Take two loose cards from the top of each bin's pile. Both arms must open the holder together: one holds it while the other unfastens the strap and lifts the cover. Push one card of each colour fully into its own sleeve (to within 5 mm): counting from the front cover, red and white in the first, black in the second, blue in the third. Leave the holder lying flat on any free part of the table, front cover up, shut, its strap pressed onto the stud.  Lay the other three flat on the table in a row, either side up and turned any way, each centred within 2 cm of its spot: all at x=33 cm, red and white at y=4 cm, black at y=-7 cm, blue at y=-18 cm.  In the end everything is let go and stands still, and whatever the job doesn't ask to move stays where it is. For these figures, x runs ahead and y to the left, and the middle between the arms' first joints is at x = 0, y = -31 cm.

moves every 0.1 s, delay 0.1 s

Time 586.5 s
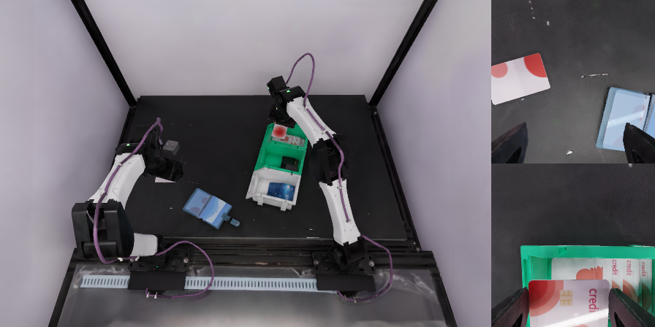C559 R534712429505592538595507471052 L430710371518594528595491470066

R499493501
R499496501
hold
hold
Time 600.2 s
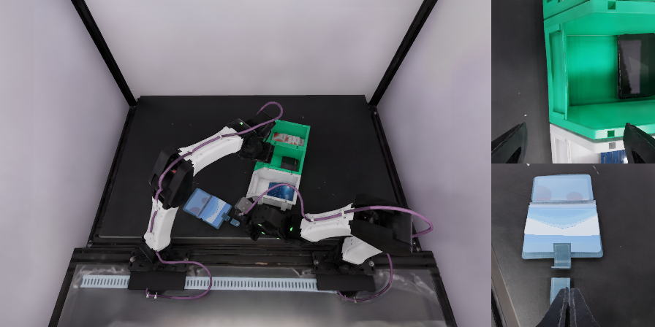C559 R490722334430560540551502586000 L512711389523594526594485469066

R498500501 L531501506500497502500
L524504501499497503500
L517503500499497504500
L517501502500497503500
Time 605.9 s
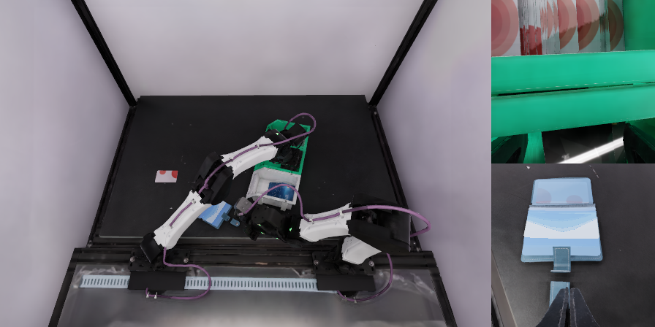C559 R489722334430559540550501586000 L538731396524592532593488466066

L501495501
L501497500
hold
hold
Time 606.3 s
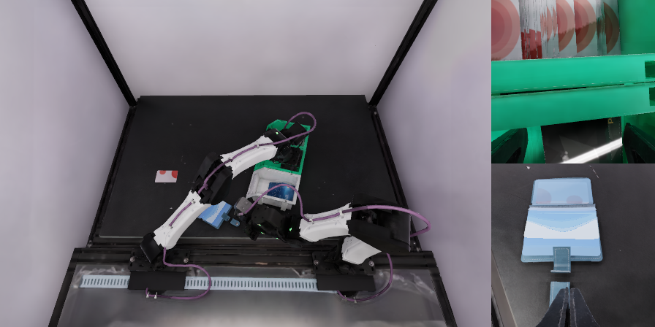C559 R489722334430559540550501586000 L538729396524591532593487466066

L500503500
L501506500
L501508500
L501510500
L501513500
L500516499
L499518499
L499517498
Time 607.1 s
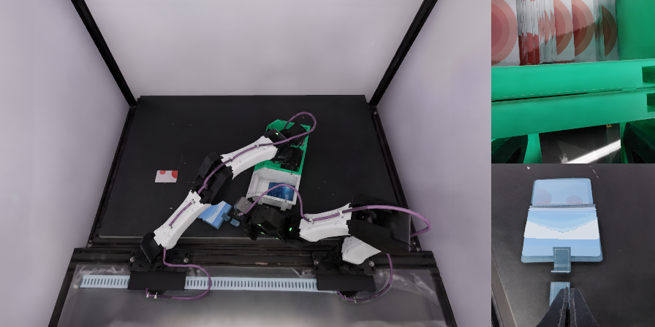C559 R489722334430559540550501586000 L539730396525591533593487466066

L499514499
L499512499
L499511499
L499512498
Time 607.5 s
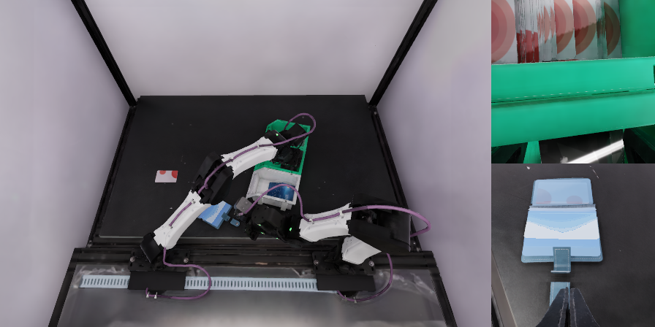C559 R489722334430559540550501586000 L539731396525591533593487466066

L498512498
L498511498
L499508499
L500504500
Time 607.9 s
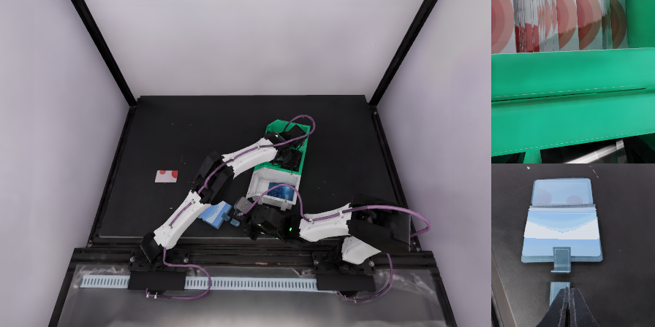C559 R489722334430559540550501586000 L538733396525591533593487466066

L500503500
L500504499
L499504499
L499504499
L499504499
L499503499
L499503499
L499503499
L499503500
hold
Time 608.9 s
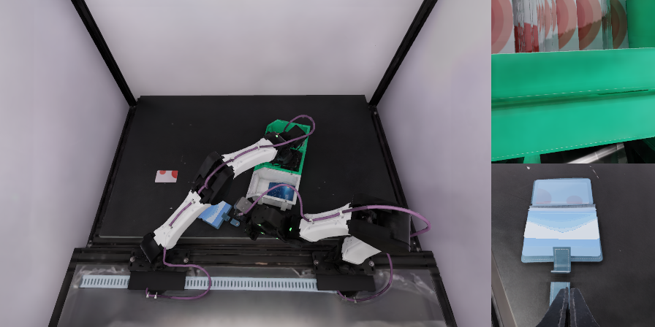C559 R489722334430559540550501586000 L538733396525591533593487466066

hold
hold
L500502500
L500503500
L500503500
L500502500
L500502500
L500502500
L500502500
L500502500
L500502500
L500502500
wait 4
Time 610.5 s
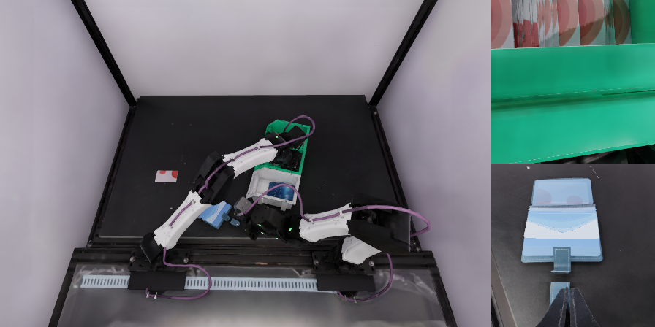C559 R489722334430559540550501586000 L538734396525591532593487466066

L500500500
L500501500
L500501500
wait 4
L500502500
L500502500
L499502499
L499502499
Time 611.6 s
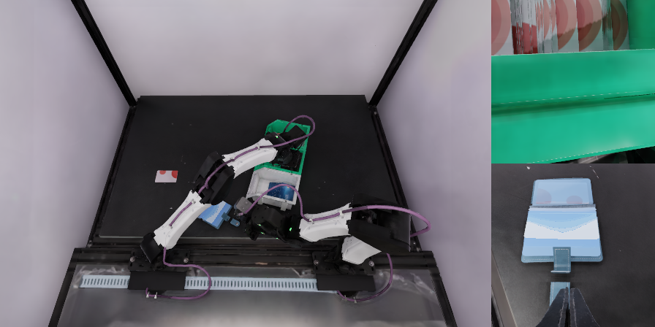C559 R489722334430559540550501586000 L539734396525591533593487466066

L499502499
hold
hold
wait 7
L499501499500500501482
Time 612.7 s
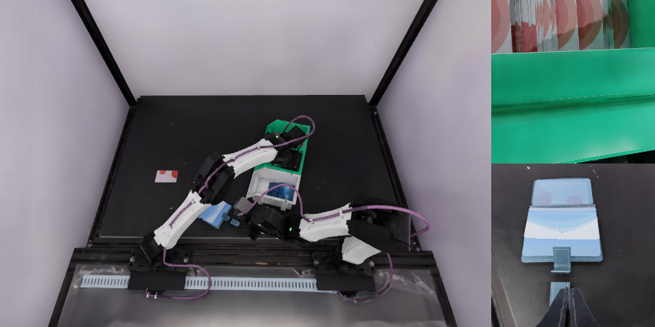C559 R489722334430559540550501586000 L539734396525591533593487466066

L499501499500500501482
L498501500500500501488
L496502500499500502495
L497502499499500502495
